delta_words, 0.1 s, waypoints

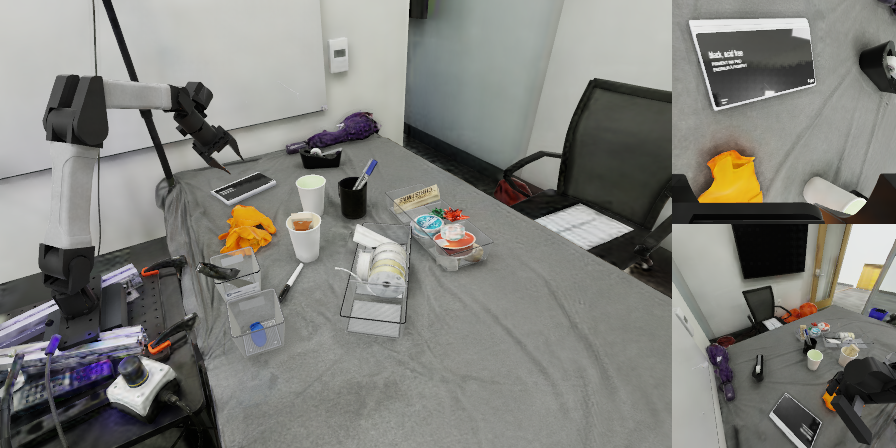R -320 454 993, 32 86 41, 73 -49 47, 52. Camera 623, -3 56 83, 100 6 0

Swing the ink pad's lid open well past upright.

R left 7 down 23 away 48 ccw 12 tipright 6 close 1
